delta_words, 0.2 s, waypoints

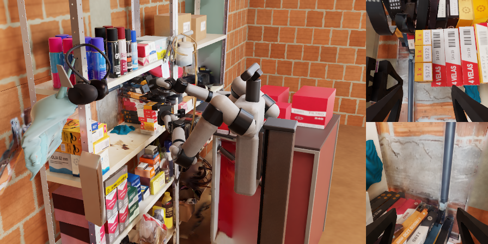R -238 577 2080, -85 41 33, -38 -91 15, 69. L -125 670 2009, -42 1 91, 1 100 -1, 56. Base. Camera 825, 0 34 94, 100 0 0

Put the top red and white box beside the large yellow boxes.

R cw 1 tipright 1 open 1 L left 9 up 1 away 34 cw 1 close 47 B500500500
